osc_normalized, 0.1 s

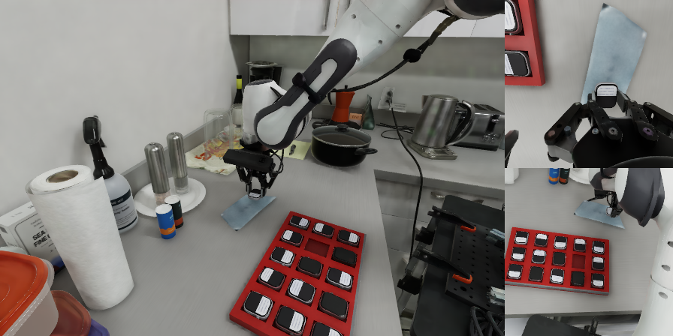R 656 136 42, 3 -2 -100, 96 27 2, 41. Camera 248 645 483, 56 -67 -48, -76 -65 2

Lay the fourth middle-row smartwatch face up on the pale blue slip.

[-0.001, 0.000, -0.018, 0.000, 0.000, 0.000, 0.97]
